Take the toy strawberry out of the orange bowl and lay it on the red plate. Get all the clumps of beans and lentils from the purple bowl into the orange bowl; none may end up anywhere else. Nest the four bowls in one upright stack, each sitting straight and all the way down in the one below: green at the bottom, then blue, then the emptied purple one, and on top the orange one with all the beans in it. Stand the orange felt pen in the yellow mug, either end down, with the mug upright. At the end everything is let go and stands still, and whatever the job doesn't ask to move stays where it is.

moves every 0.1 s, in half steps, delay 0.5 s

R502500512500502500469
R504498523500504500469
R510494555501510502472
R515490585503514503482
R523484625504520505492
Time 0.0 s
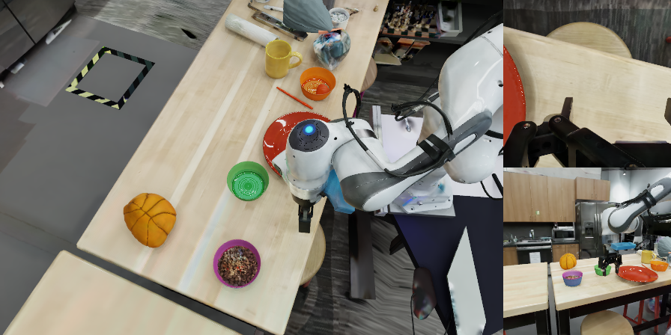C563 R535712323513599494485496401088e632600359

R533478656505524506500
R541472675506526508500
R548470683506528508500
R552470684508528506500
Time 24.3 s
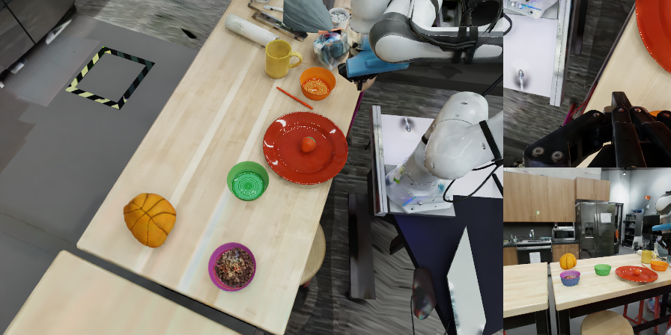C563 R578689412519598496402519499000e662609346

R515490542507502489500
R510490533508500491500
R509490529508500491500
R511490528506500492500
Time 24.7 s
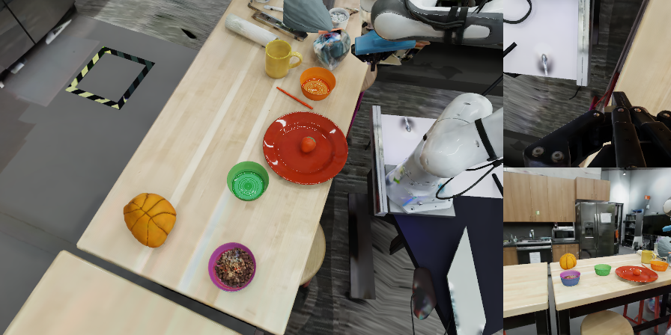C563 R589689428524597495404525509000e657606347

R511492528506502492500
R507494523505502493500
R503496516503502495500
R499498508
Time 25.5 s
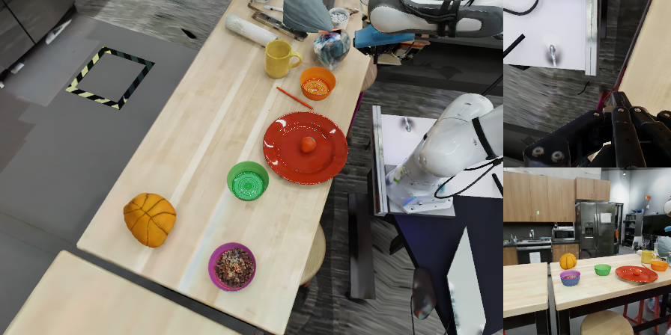C563 R591688434528596496405528512000e653605349

hold
hold
hold
hold
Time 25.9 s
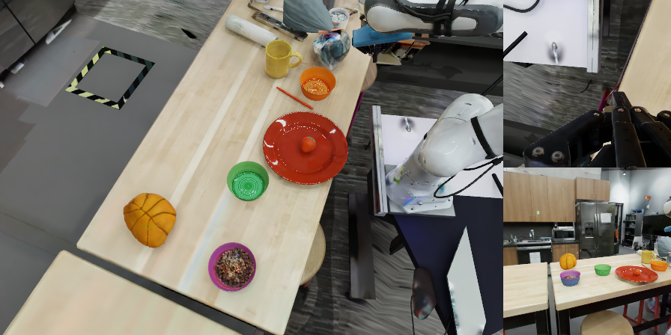C563 R591688435530595497405530512000e651604350

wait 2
R494500487501498502524
R489500478501496504524
R470504449500492506521
R452508422498488510512
R427514384495482515500
R410518358494478518500
R402518342494476521500
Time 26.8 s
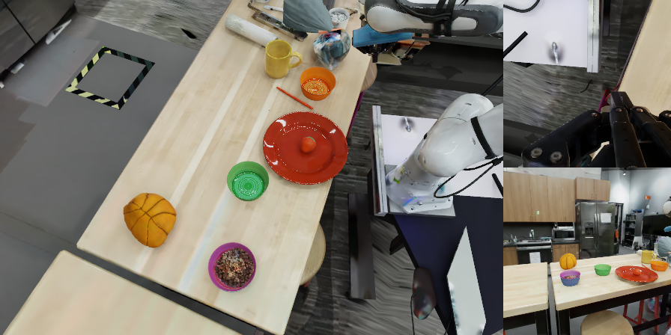C563 R591688435530595497405530512008e652604350

R399520336493474522500
R398522337492474525500
R395522340494474526500
R393524341494474526500
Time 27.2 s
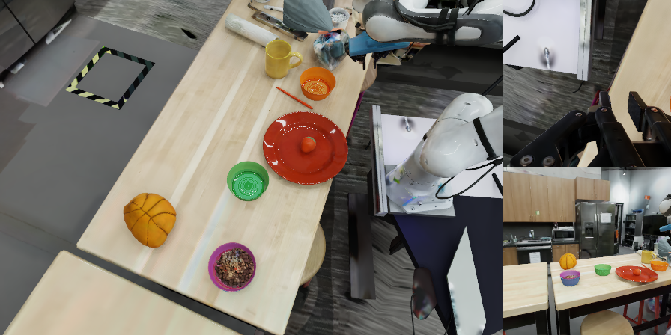C563 R583688426527596498404527505025e654606348

R392524342492474525500
R392524342491476523500
R392522342491476523500
R390524344490476522500
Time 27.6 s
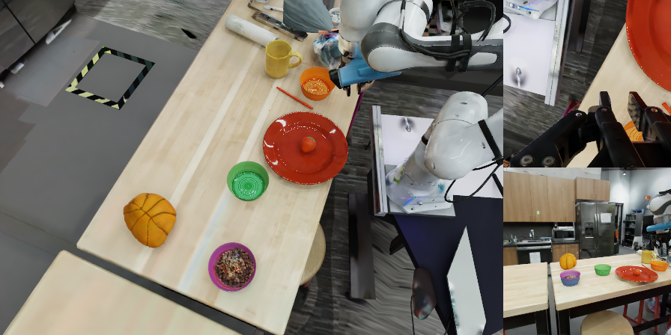C563 R569689402520598498402520491025e661608347

R388524344491476521500
R383524342490476519500
R381520339489474518500
R380520337487474516500
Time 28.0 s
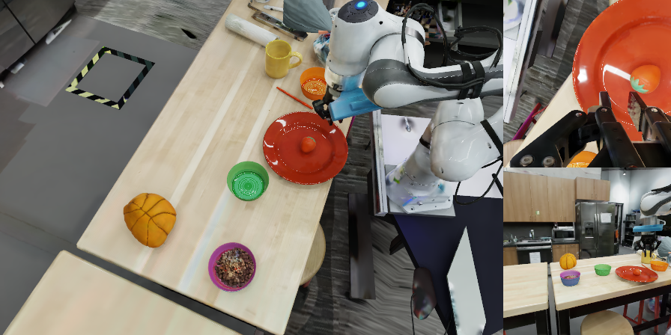C563 R554691379509600499403508476025e663609349

R378520336487476516500
R375520336486476517500
R377520334486476517500
R378520336486476515500
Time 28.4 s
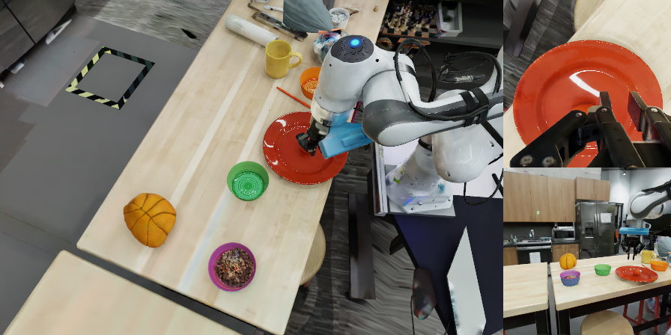C563 R539694356498600498407498463025e659606352

R380520334486476515500
R390520352488478513500
R401520372489482512500
R421518407491488508500
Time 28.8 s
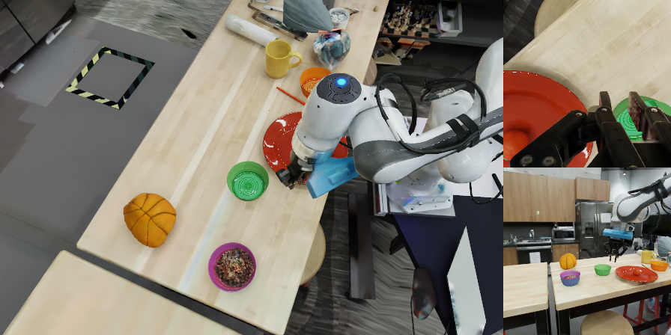C563 R524695334489599494414488450025e646602354

R439514431494492505500
R458508460495496504500
R471506475
R481504484
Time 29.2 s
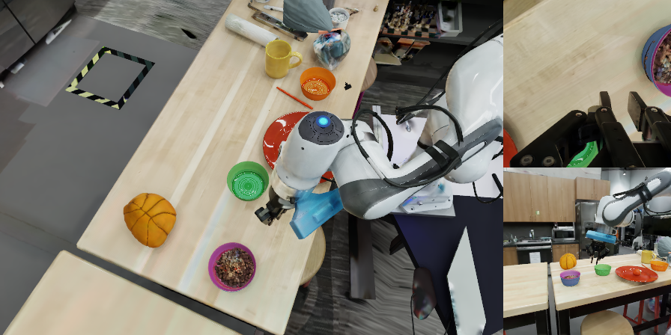C563 R510697311483598488423479440025e631600355

R485504489
R488504489
R488504489
R489504491
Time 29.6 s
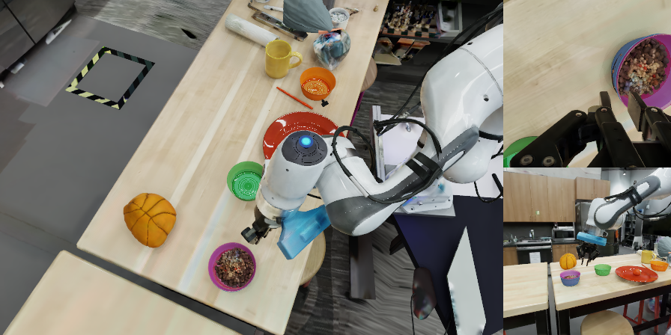C563 R503698303482597485427476436025e621600355

R492504494
R494502500
hold
hold
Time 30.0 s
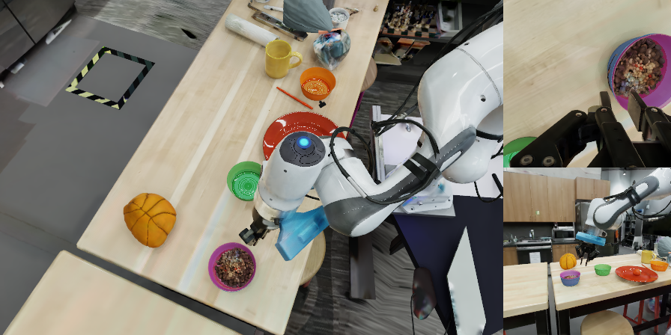C563 R502698302481597485427475436025e619600355

hold
hold
hold
hold
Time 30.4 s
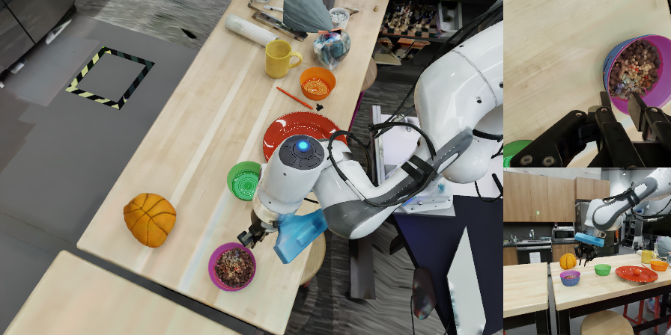C563 R501699301480597484427474437025e618601355

R500510500
R499522498
R492550494
R488576489
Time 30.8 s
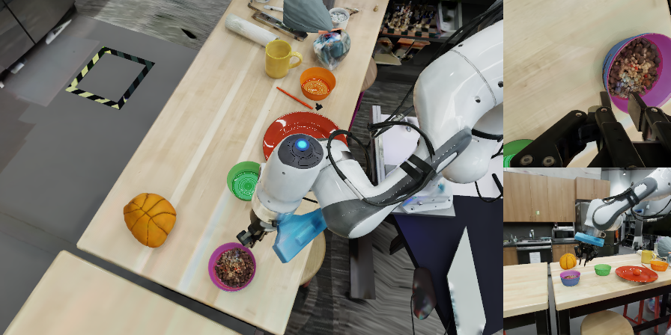C563 R500699301480597484427474437025e617601355

R485590486
R487592485
R490574485
R493556485
R497532490
R499514493
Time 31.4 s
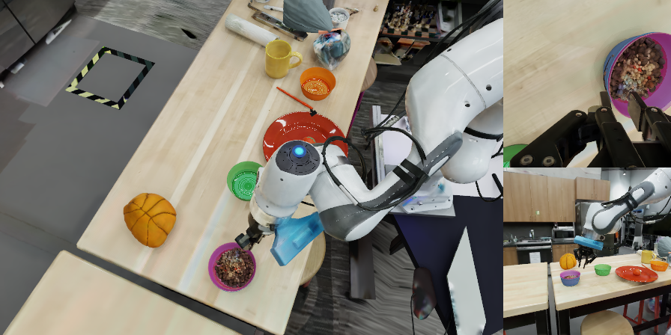C563 R499704300480597484427474437025e614601355

R502502496
R502498496
R503498497
hold
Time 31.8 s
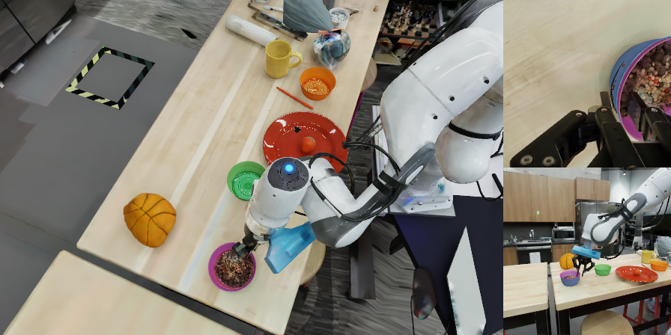C563 R497716299480597484427475436025e605603356

hold
R501498504
R500498506
R500498506
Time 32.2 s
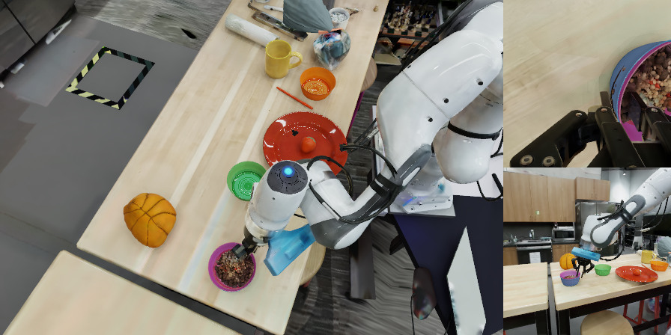C563 R497717298480597484427475437025e604604356

R501498504
R501498504
hold
hold
R501498502500500500476
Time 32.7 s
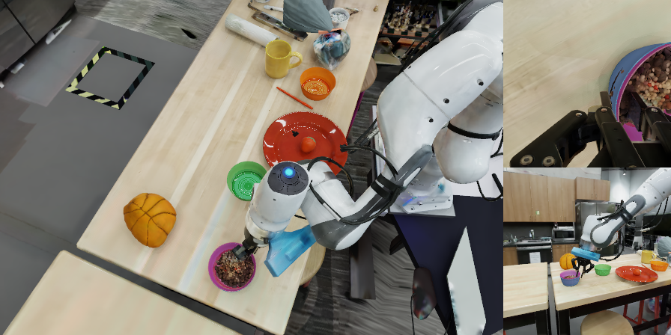C563 R497717297480597484427474437025e604604356

R503498500500500500476
R503500500500500500479
R504500502500500500489
hold
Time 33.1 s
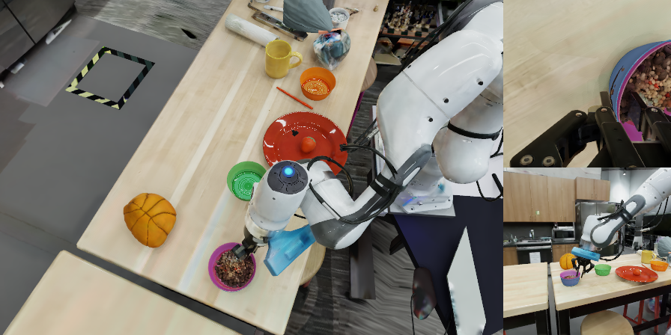C563 R497717298480597484427474437025e604604356

hold
hold
hold
hold
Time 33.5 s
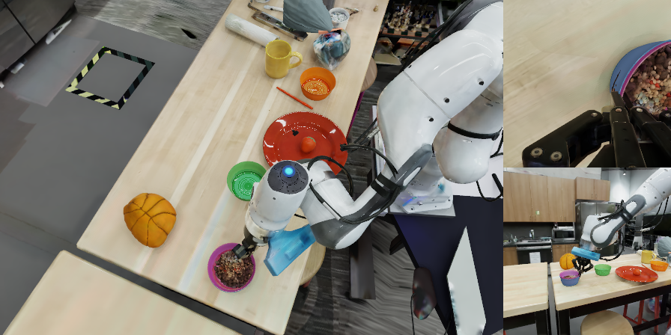C563 R497717298480597484427474437003e604604356

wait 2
R499492498
R499484498
R499458498
R499432498
R502412499
R500400497
R500414497
R500434497
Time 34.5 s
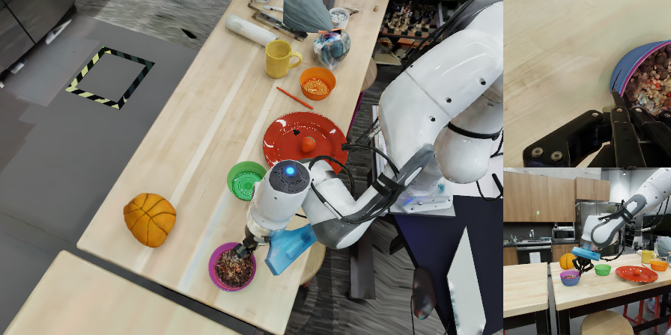C563 R497716298480597484427474437002e605603356

R499460496500496497499
R497478497499494496499
R496488495499496496499
R495492497499496496499
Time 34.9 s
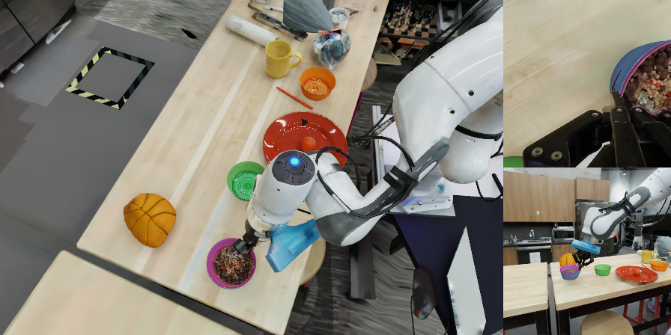C563 R497706298479596484426474438002e611602355

R493490495499496496499
R493490495499496496499
R493492495
R493496495
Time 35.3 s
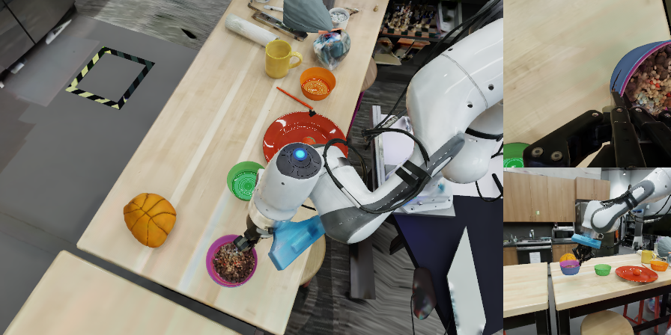C563 R498700298478596485426474438002e615601355

R495500497
R495504497
R496506498
R497504497
